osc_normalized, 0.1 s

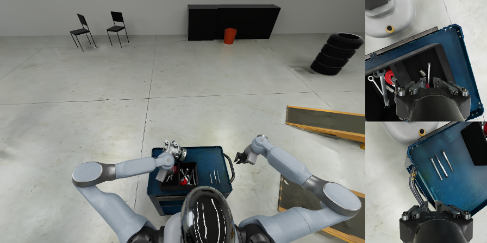R 452 -328 166, 15 19 -97, 46 85 24, 17. L 385 160 134, 16 4 -99, 37 93 10, 18. Camera -44 59 1158, 68 -1 -74, -2 -100 -1

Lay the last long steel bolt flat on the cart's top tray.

[0.000, 0.000, 0.000, 0.000, 0.000, 0.000, 0.65, 0.000, 0.004, -0.059, 0.000, 0.004, -0.001, 0.65]
